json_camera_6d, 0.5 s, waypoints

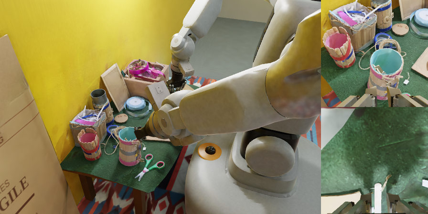R 65 -44 1306, -8 67 73, -91 25 -32, 19. L -62 81 804, -36 22 90, 84 -33 42, 15. Camera 789, 0 -79 -62
{"right": {"position": [0.065, -0.044, 1.306], "rotation": [0.397, 0.696, -0.598, -0.915, 0.247, -0.320], "gripper": 0.019}, "left": {"position": [-0.062, 0.081, 0.804], "rotation": [-0.393, -0.917, 0.070, 0.844, -0.330, 0.422], "gripper": 0.015}}

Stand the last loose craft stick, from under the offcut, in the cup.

{"right": {"position": [0.065, -0.040, 1.310], "rotation": [0.397, 0.696, -0.598, -0.915, 0.248, -0.319], "gripper": 0.018}, "left": {"position": [-0.062, 0.081, 0.804], "rotation": [-0.392, -0.917, 0.070, 0.844, -0.328, 0.423], "gripper": 0.015}}
